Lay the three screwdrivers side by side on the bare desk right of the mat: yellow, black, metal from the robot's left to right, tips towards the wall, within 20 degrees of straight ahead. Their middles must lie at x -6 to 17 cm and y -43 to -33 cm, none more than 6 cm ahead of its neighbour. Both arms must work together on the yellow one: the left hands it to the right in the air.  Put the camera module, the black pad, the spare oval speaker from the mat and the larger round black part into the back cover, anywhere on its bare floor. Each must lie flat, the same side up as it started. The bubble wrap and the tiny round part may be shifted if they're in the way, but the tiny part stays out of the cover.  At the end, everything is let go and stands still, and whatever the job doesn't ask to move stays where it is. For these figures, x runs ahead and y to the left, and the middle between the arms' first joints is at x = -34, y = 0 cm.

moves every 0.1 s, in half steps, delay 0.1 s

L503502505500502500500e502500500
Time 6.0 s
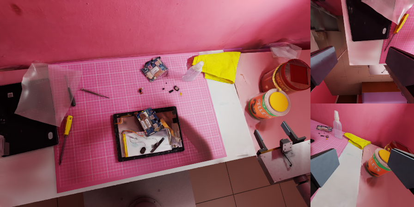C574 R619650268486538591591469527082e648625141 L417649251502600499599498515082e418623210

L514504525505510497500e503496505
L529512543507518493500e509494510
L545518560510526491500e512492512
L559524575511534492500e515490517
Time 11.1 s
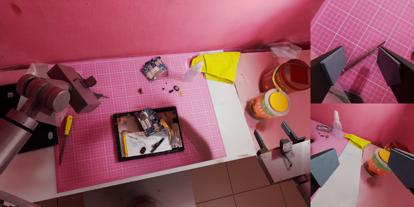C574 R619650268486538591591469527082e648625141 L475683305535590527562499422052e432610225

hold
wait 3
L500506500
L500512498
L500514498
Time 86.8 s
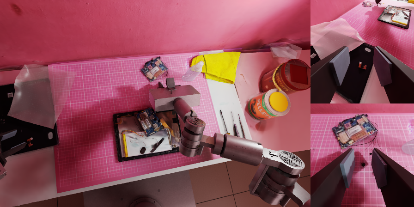C574 R539683313490576564599500516028e604621239 L427667261561563548562500422039e382623163

R498504498
R498504500e504492511
Re504492511
R501498504
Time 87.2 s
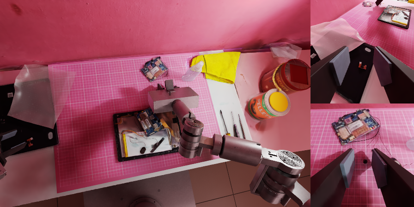C574 R539684312490577563599500516028e603621239 L427667261561563548562500422039e382623163

hold
hold
R502502502
R501502506
R499502504
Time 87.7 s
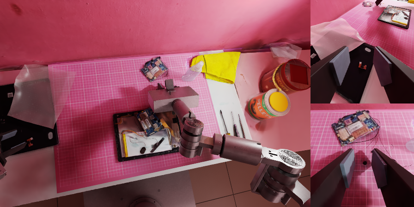C574 R539684313490577564599500516028e604621240 L427667261561563548562500422039e382623163

hold
R500502498
R500504498
R500504498
R500504500e505492509
R500504500e506492511
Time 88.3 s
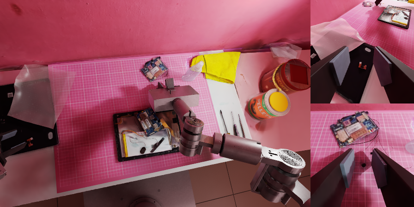C574 R539685312490577564599500516028e604620240 L427667261561563548562500422039e382623163

R502502500
R500502498500500500480
R500502500500500502480
R500500500500500502492
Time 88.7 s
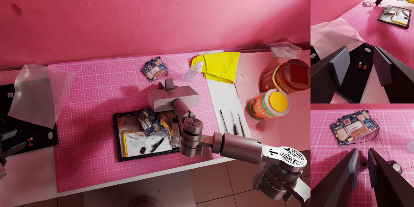C574 R539685313489576564599500516011e604619241 L427667261561563548562500422039e382623163

hold
hold
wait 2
R502496502
R502494502
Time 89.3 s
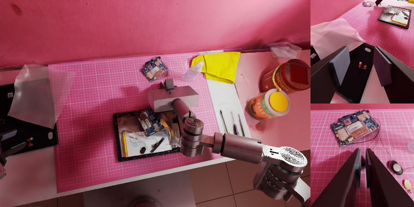C574 R539685313489576564599501516007e604620241 L427667261561563548562500422039e382623163

R503492505
R503492505
R498484502
R490478498
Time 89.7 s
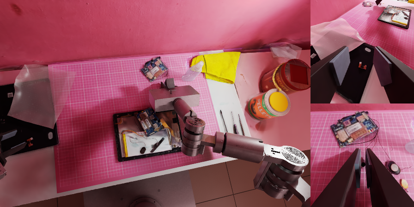C574 R539683313489577563599501516007e605619242 L427667261561563548562500422039e382623163

R492482499
R492482499
R490476498e493482515
R490482498e495482515
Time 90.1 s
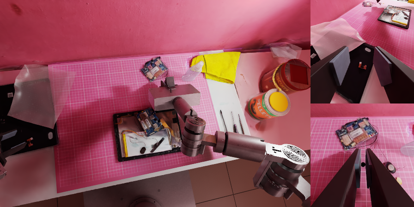C574 R537679312489577563599502516007e604617243 L427667261561563548562500422039e382623163

R490480500
R492476499
R492482499
R496494499
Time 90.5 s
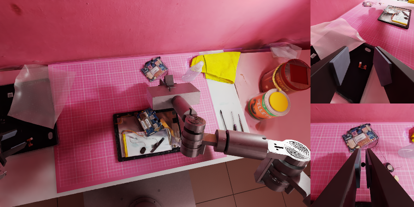C574 R536675312489576564599501516007e604615245 L427667261561563548562500422039e382623163

hold
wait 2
R466500482500486500500e490496500
R382502426500454500500e468490495
R302506350500418500500e443484489
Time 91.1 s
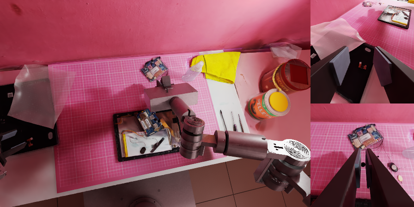C574 R525675306479577561595501531007e600614244 L427667261561563548562500422039e382623163

R274510282500396500500e430480482
R306516251500396500500e431480478
R363516271502412500500e441482478
R428512348502444498500e464488486
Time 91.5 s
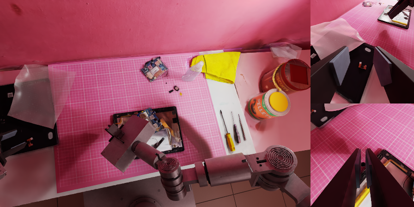C574 R484678257443576531549501587007e589611241 L427667261561563548562500422039e382623163

R477506442500478498500e485496493
R495500491
hold
hold
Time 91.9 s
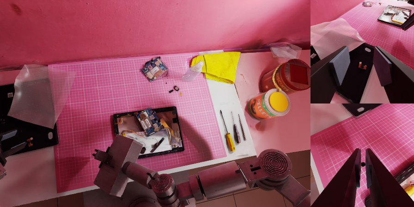C574 R481679249441577526540500591007e585610240 L427667261561563548562500422039e382623163

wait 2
R500512498
R501524496
R501520496
R500516498
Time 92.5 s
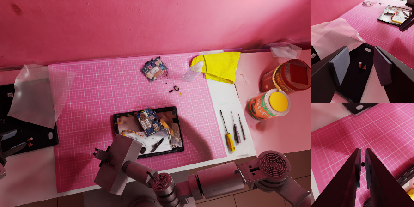C574 R481682250441577526541500591007e585611239 L427667261561563548562500422039e382623163

R500516500
R500512500
R500508500
R500504500500502502508
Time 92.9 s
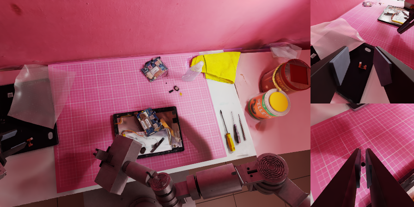C574 R481684250441577526541500591007e585612237 L427667261561563548562500422039e382623163

R500502500500502502508
hold
hold
hold
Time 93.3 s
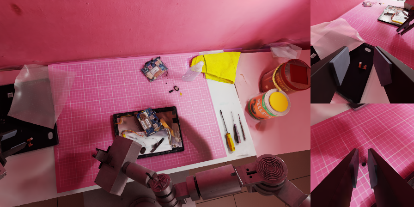C574 R481684249441576526541500591014e585612237 L427667261561563548562500422039e382623163

hold
R502496500
R502490502
R499488504
R501488506
R502482502500500498530
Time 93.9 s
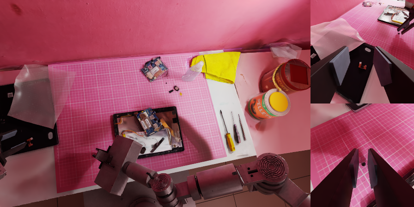C574 R481683250441576526541501591014e585611238 L427667261561563548562500422039e382623163

R500474500500500498530
R498482500502498500516
R500482500
R500476500
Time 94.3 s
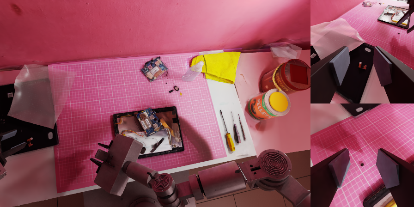C574 R481679249441576526540500591044e585610240 L427667261561563548562500422039e382623163

R500482502e504504499
R500482502e505506497
R500478498
R498482498
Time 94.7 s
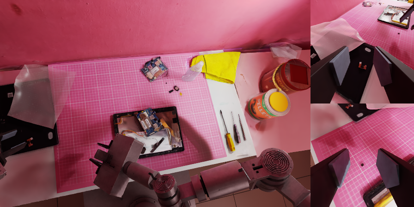C574 R481674250441576526541500591044e586610240 L427667261561563548562500422039e382623163

R500494500
hold
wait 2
R510502526498512500500e504502501
R544506590496538497500e515504507
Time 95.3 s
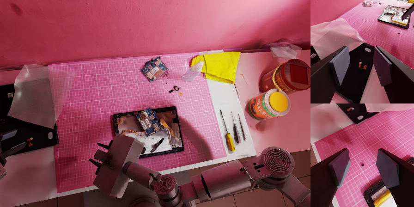C574 R482673252442577528543501590044e587609242 L427667261561563548562500422039e382623163

R595512664492572497500e530508513
R651518705490598496500e542514515
R701520709491612494500e548516514
R731522682493614495500e550514514
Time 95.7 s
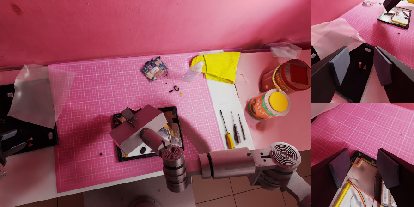C574 R506676287467580550586503551044e593611244 L427667261561563548562500422039e382623163

R731520637497604495500e549512512
R698516589499584496500e541512509
R623510543498550498500e526508504
R546504514500518500500e510504502
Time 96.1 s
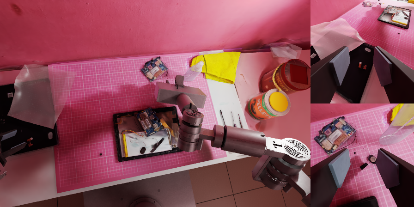C574 R553680313511582556598500481044e601613246 L427667261561563548562500422039e382623163

R508500503
hold
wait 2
L511506496498502500500e504504503
L538520488488504496500e514510516
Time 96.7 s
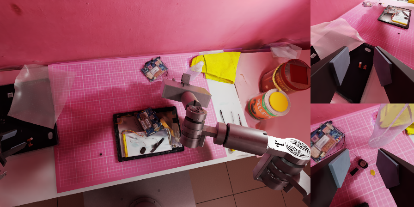C574 R554680314511582557598501480044e603614246 L427667261561563548562499421039e383624164

L575536478475510494500e525520534
L606544469466516496500e539526557
L628544462462520500500e551528571
L639540454458524507500e563524585
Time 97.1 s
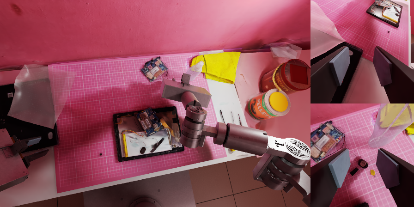C574 R553680314511582557598501480044e603614246 L444676255566570528555481418039e389627173

L640530452459526517500e575518598
L627518456465526527500e582506605
L605504467474524536500e588494606
L580490481484522546500e594482607
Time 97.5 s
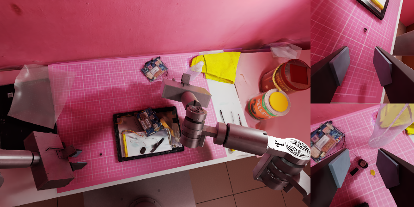C574 R553680314511582557598501480044e603614246 L473682243551586491545464418039e407629195

L561476500497518552500e593470598
L542466515508512552500e589462588
L528458527515506545500e578460570
L519456532520502538500e566462553
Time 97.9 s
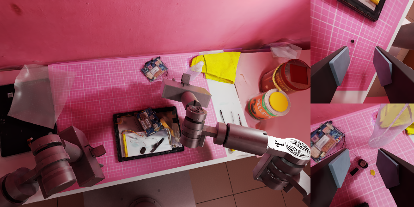C574 R553680314511582557598501480044e603614246 L481676245514599490548485414039e424624213

L514462529520502528500e548468538
L507474517512502516500e529480523
L503488507505500507500e513492508
hold
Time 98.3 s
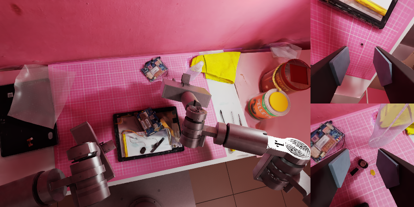C574 R553680314511582557598501480044e603614246 L483671249500600499549500413039e432619219

hold
hold
hold
L500512500500500500486
L500524500500500500486
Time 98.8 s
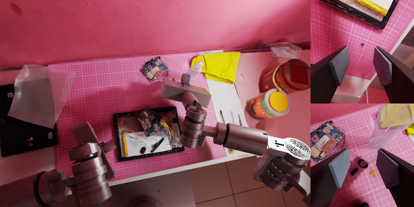C574 R553680314511582557598501480044e603614246 L483671249499600500549500413035e432619219

L498528498498500500494e517530472
L498528498e524536467
L505530495
L500528498
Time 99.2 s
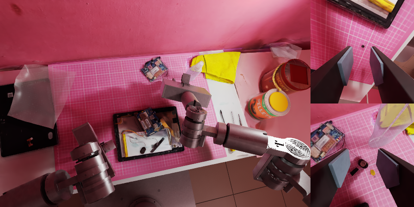C574 R553680314511582557598501480044e603614246 L483677249500600499549499413027e435624214

L498528498e517524472
L498528498e524528467
L505530495
L500528498
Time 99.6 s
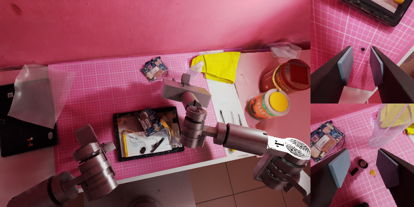C574 R553680314511582557598501480044e603614246 L483683249500600499549499413027e438628209

L498522498
L500518498e518516479
L500512500e522516477
L505506497
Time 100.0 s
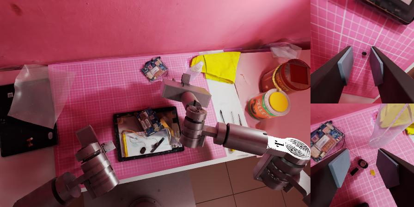C574 R553680314511582557598501480044e603614246 L483687249500600499549499413027e439630207

L500504498
L500504500
L500502500500500500480
L500502500500500500480e508506491
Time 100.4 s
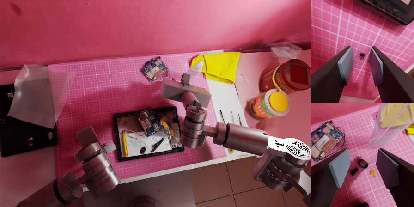C574 R553680314511582557598501480044e603614246 L483688249500600499549500413014e441631206

L500500500502500500493e508506491
hold
hold
hold
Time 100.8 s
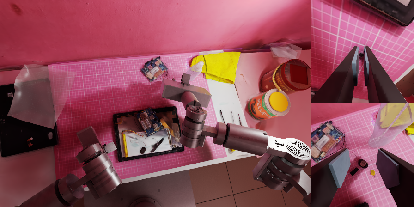C574 R553680314511582557598501480044e603614246 L483688249500600500549500413007e441631205

L500498500
L500494500
L502492500
L502492500
L496484501
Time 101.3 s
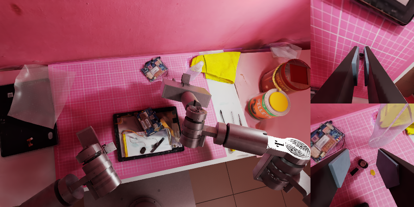C574 R553680314511582557598501480044e603614246 L483687249500600500549500413006e441631205

L490476500
L492482501
L492484499e507502497
L490478498e506500499
